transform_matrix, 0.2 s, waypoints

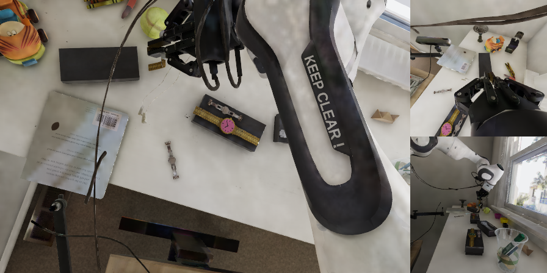R 586 286 148, -18 67 -72, 96 27 1, 13. Camera 388 282 709, 11 -19 -98, 19 -96 21
matrix: -0.203 0.962 -0.183 0.586 0.689 0.273 0.672 0.286 0.696 0.010 -0.718 0.148; gripper: 0.013

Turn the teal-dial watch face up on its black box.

matrix: -0.197 0.958 -0.210 0.589 0.660 0.288 0.694 0.278 0.725 -0.002 -0.689 0.152; gripper: 0.000
